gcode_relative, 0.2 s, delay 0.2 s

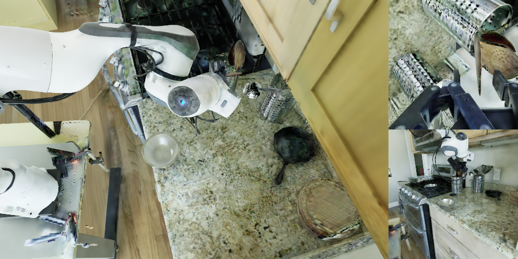R 713 246 250, 44 62 -66, -15 77 62, 46. Camera 561 -267 945, 4 44 -90, 100 -8 1

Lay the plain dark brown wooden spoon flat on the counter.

G91 G1 X4.1 Y6.7 Z-6.5 A-0.2 B-0.1 C0.0 S46.0
